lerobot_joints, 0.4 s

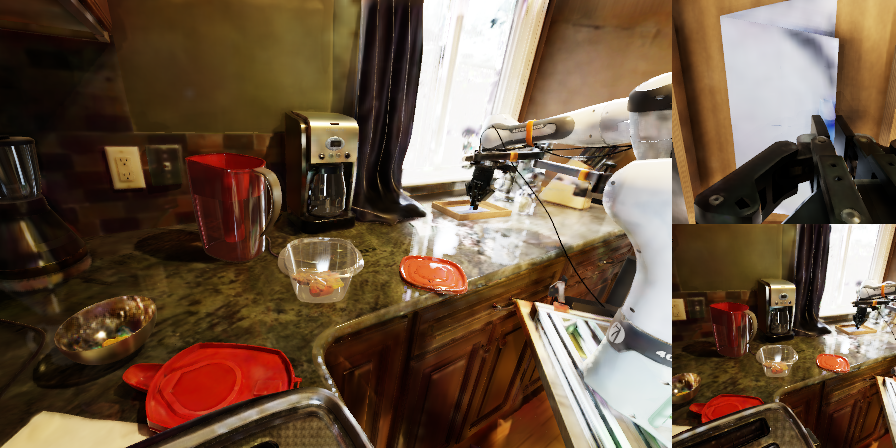R joints 64 -68 -111 -76 -61 106 -87, 703 209 36, -1 4 -100, -78 -63 -2, 9. Camera -504 375 362, 88 31 -37, 34 -94 4
{"j1.pos": 63.8, "j2.pos": -67.9, "j3.pos": -110.6, "j4.pos": -76.1, "j5.pos": -60.8, "j6.pos": 105.7, "j7.pos": -87.3, "grip.pos": 10}

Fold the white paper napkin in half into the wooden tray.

{"j1.pos": 64.2, "j2.pos": -67.5, "j3.pos": -111.8, "j4.pos": -76.6, "j5.pos": -62.0, "j6.pos": 106.4, "j7.pos": -85.7, "grip.pos": 1}
